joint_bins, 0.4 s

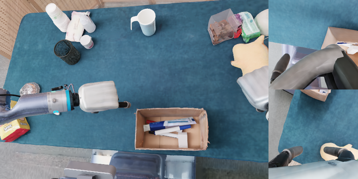R joints -22 -51 80 -114 -50 -10 -69, 333 -400 237, -9 -4 -99, 88 47 -10, 45, tips -14 94 121, -31 132 144, -34 76 91, -46 75 79, -60 76 58. L joints -74 -50 -11 -125 75 26 24, 274 14 232, -17 -5 -98, 24 -97 1, 91, tips 6 75 134, 17 157 137, 25 79 87, 42 76 78, 55 79 64. Camera 161 -191 859, 27 21 -94, 11 -98 -18

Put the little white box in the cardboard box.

128 128 128 128 128 128 128 119 128 128 128 128 128 128 128 128 128 128 128 128 128 128 128 136 136 124 130 149 125 108 255 128 126 129 128 130 127 128 128 128 128 128 128 128 128 128
